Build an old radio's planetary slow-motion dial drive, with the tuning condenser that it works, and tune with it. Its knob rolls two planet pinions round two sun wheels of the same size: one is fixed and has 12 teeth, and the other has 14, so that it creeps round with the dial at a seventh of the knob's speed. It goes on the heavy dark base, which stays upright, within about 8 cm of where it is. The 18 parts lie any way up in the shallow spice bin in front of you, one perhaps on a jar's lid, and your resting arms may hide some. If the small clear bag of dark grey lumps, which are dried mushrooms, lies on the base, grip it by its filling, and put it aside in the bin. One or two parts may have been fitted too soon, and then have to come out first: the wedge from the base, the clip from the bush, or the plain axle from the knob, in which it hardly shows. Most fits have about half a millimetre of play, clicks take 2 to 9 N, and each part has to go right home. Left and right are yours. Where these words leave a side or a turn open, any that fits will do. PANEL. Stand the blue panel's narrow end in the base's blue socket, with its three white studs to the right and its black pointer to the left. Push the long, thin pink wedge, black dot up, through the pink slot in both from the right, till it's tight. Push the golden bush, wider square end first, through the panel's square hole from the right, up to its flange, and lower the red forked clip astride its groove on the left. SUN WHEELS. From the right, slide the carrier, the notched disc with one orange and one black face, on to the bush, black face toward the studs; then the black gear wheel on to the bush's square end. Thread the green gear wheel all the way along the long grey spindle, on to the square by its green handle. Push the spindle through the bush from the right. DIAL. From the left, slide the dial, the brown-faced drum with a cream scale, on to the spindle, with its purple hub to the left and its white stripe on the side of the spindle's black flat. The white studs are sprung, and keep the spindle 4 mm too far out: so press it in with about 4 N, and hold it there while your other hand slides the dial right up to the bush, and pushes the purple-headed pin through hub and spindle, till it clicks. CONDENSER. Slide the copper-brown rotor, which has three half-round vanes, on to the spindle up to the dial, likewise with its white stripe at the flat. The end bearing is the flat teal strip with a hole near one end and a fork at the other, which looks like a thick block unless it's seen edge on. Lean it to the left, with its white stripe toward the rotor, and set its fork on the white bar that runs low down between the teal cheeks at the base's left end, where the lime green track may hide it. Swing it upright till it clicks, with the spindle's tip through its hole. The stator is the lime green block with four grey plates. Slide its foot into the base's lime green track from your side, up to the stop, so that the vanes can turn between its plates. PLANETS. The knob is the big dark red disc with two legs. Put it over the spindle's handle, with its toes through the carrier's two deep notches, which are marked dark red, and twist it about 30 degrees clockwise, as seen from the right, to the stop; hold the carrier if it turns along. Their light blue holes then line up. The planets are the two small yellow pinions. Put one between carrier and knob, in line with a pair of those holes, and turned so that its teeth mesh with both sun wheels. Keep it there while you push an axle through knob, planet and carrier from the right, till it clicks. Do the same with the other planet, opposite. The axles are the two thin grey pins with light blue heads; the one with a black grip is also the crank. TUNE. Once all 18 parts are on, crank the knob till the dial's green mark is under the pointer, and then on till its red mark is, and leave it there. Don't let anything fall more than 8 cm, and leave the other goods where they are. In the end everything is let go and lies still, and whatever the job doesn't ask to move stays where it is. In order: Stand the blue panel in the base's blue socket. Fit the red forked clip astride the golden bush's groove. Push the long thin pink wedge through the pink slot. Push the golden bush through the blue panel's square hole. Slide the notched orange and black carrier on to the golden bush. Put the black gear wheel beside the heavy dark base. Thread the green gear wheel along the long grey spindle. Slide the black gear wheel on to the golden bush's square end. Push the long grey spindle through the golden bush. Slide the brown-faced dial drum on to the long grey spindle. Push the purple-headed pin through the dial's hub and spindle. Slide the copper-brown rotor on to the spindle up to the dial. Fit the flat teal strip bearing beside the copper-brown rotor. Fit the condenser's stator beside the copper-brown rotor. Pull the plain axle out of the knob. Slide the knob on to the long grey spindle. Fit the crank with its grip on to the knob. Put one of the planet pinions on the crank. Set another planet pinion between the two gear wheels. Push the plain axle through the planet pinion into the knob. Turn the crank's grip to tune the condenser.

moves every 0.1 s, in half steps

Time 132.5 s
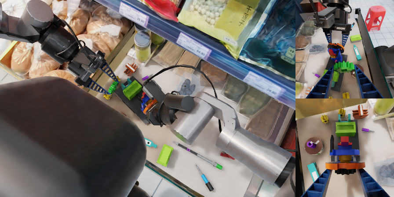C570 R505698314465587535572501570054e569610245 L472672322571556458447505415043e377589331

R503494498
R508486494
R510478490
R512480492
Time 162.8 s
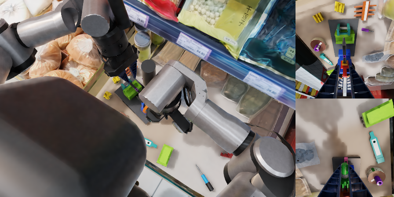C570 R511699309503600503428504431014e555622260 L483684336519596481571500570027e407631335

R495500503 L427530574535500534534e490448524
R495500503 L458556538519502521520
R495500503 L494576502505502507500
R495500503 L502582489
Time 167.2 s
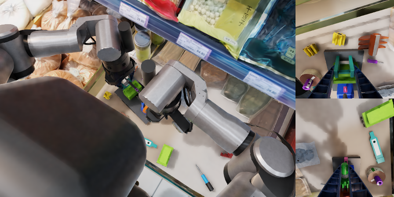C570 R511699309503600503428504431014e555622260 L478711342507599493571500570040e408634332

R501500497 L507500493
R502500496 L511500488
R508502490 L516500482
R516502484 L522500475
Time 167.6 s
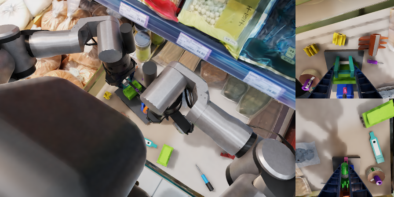C570 R511698309502600504428504430014e556622259 L478711342505600494571500571040e409635332

R513502487 L523500477
R513504487 L527500472497502495490
R515504483 L532500466495502493490
R515504483 L534500465494504495490
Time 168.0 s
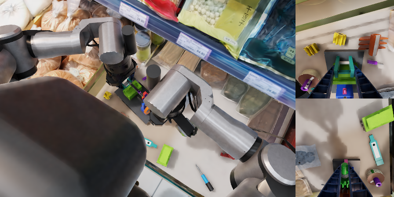C570 R513698307502600504428504430014e558622257 L478711342504600496570500571040e410635332

R513504484 L537500462493504493490
R500500500500500500490 L500500500500500500490
R500500500 L500500500
L497500502
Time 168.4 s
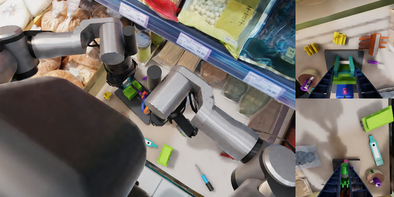C570 R513698307502600505428505430014e558622256 L478711341504600496570501571040e411635332

R504502495 L498500504
R504502495 L497500502
R504502495 L497500502
R504502495
R504502495 L497500502500500500514
R504502495 L497500502500500500513
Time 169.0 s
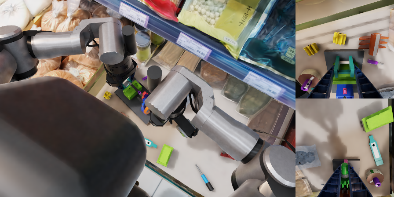C570 R513698307502600505428505430014e558622256 L478711341504600496570500571046e410635332

R503502498 L497500502500500500511
R503502498
hold
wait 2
R500502500505500494490 L503482501
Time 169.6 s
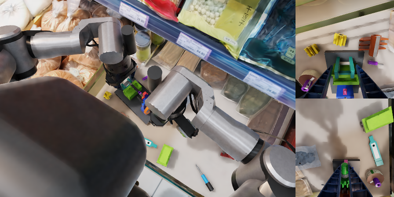C570 R514698306503600505428506430014e558622256 L477710341504600495570501571052e410635333

R499504503512500489490 L503464501
R495504503514498488490 L502442503
R492504506515498490490 L501430502
R488502508508500494490 L504438502
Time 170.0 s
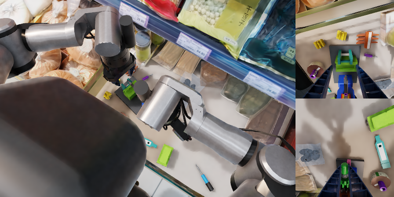C570 R513699307511598515429518431014e558623256 L477699341504600495570501571052e409631335

R488500508 L504452502
R488500511 L501474502e500468517
R490500510 L502490503e498470516
R493500507
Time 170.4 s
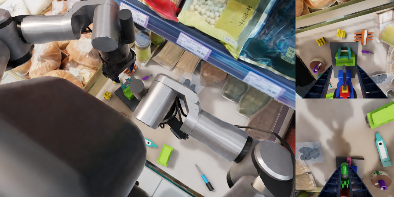C570 R512699309511598514429518432014e556623258 L478694342504600496570500571052e409626337

R495500506
R495500503
R495500503
R495500503
R495500503
R495498503
R497498502
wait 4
R495498503
R495498506
R495498503
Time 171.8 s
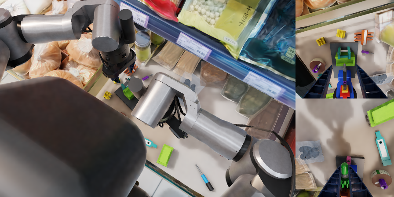C570 R511699309511598514429518432014e556623258 L478694342504600496570500571052e409625337

hold
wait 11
L500488500
L499474498
L493484471487520492500
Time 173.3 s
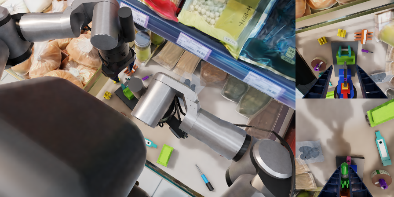C570 R511699309511598514429518432014e556623258 L477691340505600493573501569052e408625338

L487502441474538486500e464496498
L475526425468542485500e462510490
L475538420467544484500
L474546416465544485485
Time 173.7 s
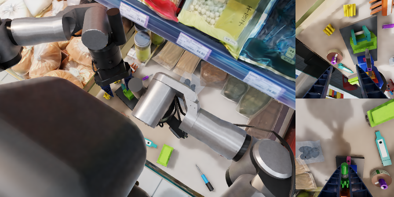C570 R511699309511598514429518432014e556623258 L473697325510594468592504540049e402627335

L478546418466546482485
L484556424474534486492
L491564434483520492500
L497548456492510498500
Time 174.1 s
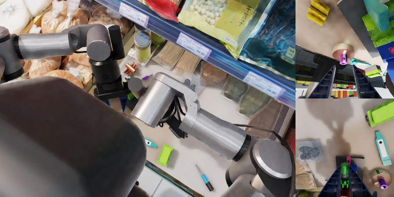C570 R511699309511598514429518432014e556623258 L471708311509587451598500518038e402635331

L500530478
L502514492
L499506496
hold
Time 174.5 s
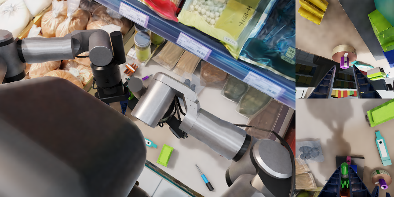C570 R511699309511598514429518432014e556623258 L471710309509587451598501518038e402637330

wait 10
L501508494
L502516489
L503520486
L501520487
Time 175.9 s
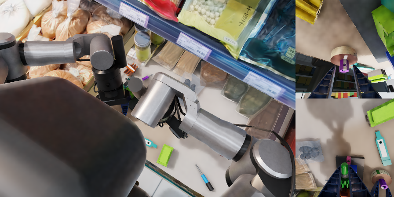C570 R511699309511598514429518432014e556623258 L472713307509587451598500518038e403638329

L502518489
L500514490
L501508494499500498463
L499502498500500500463
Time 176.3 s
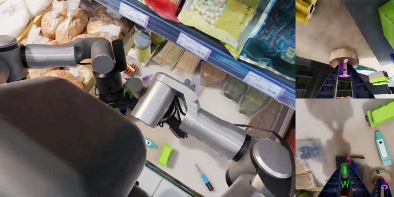C570 R511699309511598514429518432014e556623258 L472716306509587451598500518022e403640328

L500500500500498500478
L500500500500500500481
L500500500500500500481
L498500501500500500481
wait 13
L501490497
L499480496
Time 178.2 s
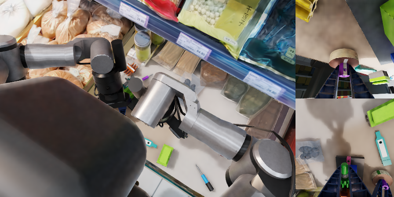C570 R511699309511598514429518432014e556623258 L471715305509586450598500518021e402639328

L496460501515494497490
L495444506530488494490
L487446516532468497490
L484454526530448501490
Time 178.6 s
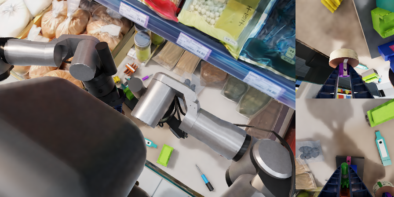C570 R511699309511598514429518432014e556623258 L469705308517594471593495538021e392633329

L479472529507438507490
L480484528487432506490
L479490533481428508490e455500473
L480490531480428509490e458504470
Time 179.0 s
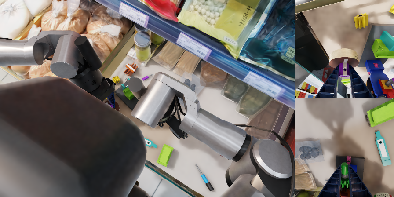C570 R511699309511598514429518432014e556623258 L465701314525593474562505579021e382631325

L481490532475426510490
L483490536475428510490
L487492538473430514490
L491490537470432513490
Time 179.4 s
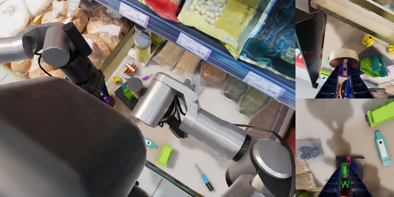C570 R511699309511598514429518432014e556623258 L462699320531591471518524595021e377630322

L495490539467434513490
L497492541463436513490
L501492540460436513490
L507490542459438514490
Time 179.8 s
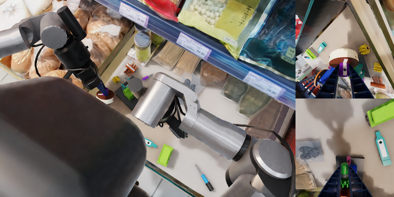C570 R511699309511598514429518432014e556623258 L461697328538584462463552577021e377631322

L509490542456440513490e524520503
L513490544455442512490e527522504
L516490545452442508490
L517490546451442509490
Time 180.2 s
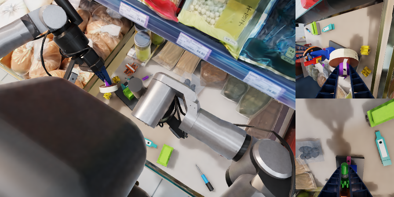C570 R511699309511598514429518432014e556623258 L464696337550573453432567531021e382634323

L516490545449444510490
L519490545451444509490
L519490545451444509490
L518490544451444509490
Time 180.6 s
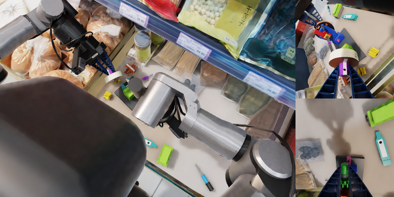C570 R511699309511598514429518432014e556623258 L467694346565559453426561474021e388636325

L518492541449446510490
L519494538449448513490
L522508507446470524490
L524522479445492530490
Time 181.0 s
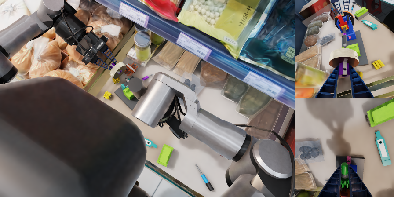C570 R511699309511598514429518432014e556623258 L470695350571551451432530433021e394637327

L525520476467502520490
L519514485490504507490
L506508491
L504502495
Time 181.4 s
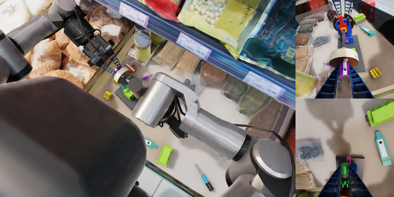C570 R511699309511598514429518432014e556623258 L473698348567550446430520431021e403637330

hold
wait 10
R497500502505498497490 L502502499
R498498504508498494490 L505502497
R497498502507498495490 L505500497501500502490
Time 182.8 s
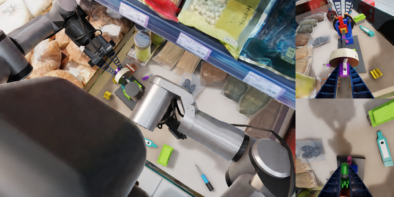C570 R511699309514598517430522432014e555623259 L474697347567550445429520432021e403637330

R497498502510500490490 L504502495
R498498504516500484490 L502502496
R497498502512498489490e495490513 L501502497
R497498502507498493490e496484512 L501502497
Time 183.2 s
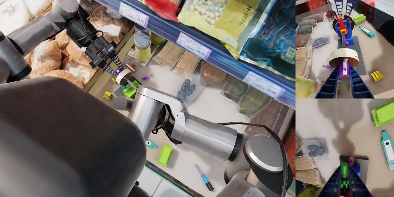C570 R511699309522594525432533435014e554623260 L475697346566551445429520432021e403637330

R498498504507498493490 L502502496e491490504
R497498502505498497490 Le492490506
L497502499
L499500503
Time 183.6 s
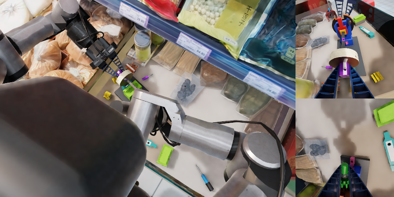C570 R511699310524593527433536435014e553623261 L475698345566551445429519432021e401636330

hold
hold
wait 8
L503500498
L505500494
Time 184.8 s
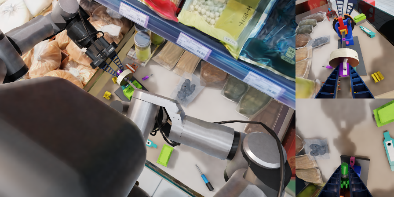C570 R511699310524593527433536435014e553623261 L476698345567551446429520432021e401636330

L504502492
L504502492
L506500491
L506502491
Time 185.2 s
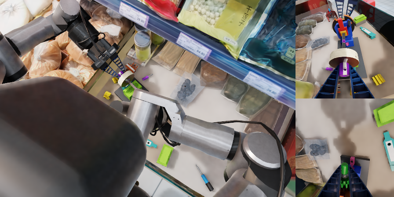C570 R511699310524593527433536435014e553623261 L477698344567551446429520432021e401636330

L507502493
L507500493e491488504
L507500493e490486507
hold
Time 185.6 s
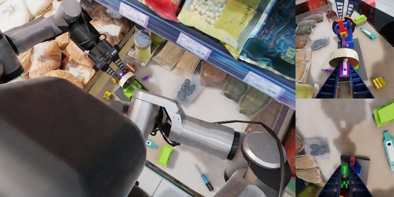C570 R511699310524593527433536435014e553623261 L478698343567551446430519432021e400635330

hold
hold
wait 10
L509502489
L521502478
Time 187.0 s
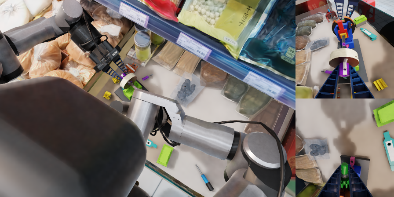C570 R511699310524593527433536435014e553623261 L479698342567551446429520432021e399635330

L529502468
L533502463
L535502462e491482508
L535500462
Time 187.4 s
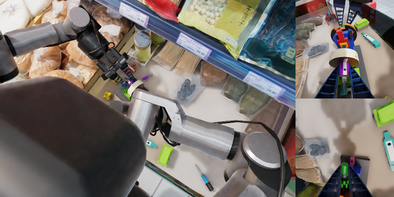C570 R511699310524593527433536435014e553623261 L486698335567551446430520432021e398635330

L529502468
L527500469
L516500482
L508500490
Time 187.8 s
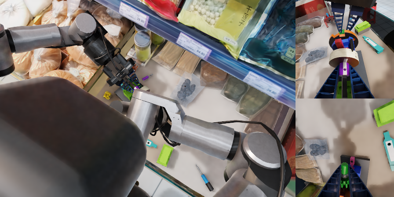C570 R511699310524593527433536435014e553623261 L491698329567551446429520432021e398631333

L504500495e501486509
L502500496e502488506
L502500496
L502500496
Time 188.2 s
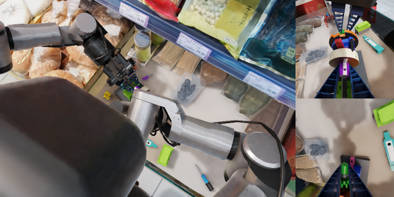C570 R511699310524593527433536435014e553623261 L491698329567551446429520432021e399629334

L502500496
L502500496
L502500496
L502500496
L502500496
L502500496
L502500496
L502500496
L502500496
hold
L502500499
L502500499500498500514
L502500499500498500512e501492504
L501500497498500501509e503492505
hold
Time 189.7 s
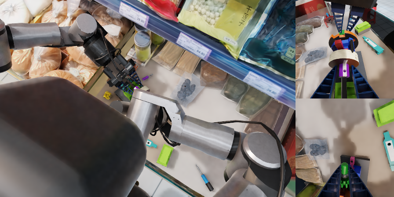C570 R511699310524593527433536435014e553623261 L491698329567551446430519432031e399628334

hold
hold
L491496508
L485490513
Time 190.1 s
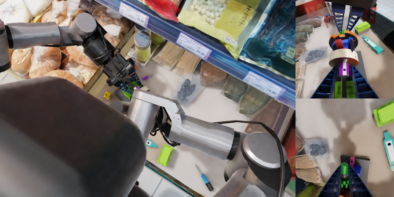C570 R511699310524593527433536435014e553622261 L490698329566551446430519432031e398627334

Re500480510 L471476522507504495500
Re501476512 L461462529513508491500e472454512
L471460510535520481500e457444508
L480462489554530473500
